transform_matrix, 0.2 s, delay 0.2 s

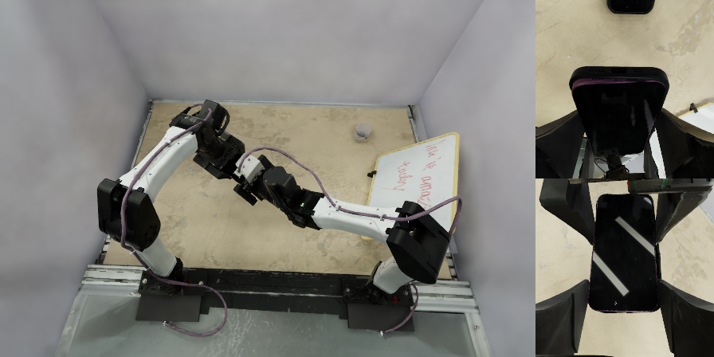R 285 81 176, 65 68 -35, 76 -58 28, 72. L 334 137 167, 26 -18 -95, 77 -55 32, 75. Camera -126 7 910, 49 3 -87, 4 -100 -1
right matrix: 0.013 0.760 0.650 0.285 0.449 -0.585 0.676 0.081 0.893 0.283 -0.349 0.176; gripper: 0.072
left matrix: 0.575 0.774 0.264 0.334 0.818 -0.548 -0.176 0.137 0.009 0.317 -0.948 0.167; gripper: 0.075

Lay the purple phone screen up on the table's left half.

right matrix: 0.019 0.762 0.647 0.277 0.458 -0.582 0.672 0.070 0.889 0.283 -0.360 0.189; gripper: 0.031
left matrix: 0.581 0.768 0.269 0.335 0.814 -0.548 -0.192 0.135 0.000 0.331 -0.944 0.168; gripper: 0.034
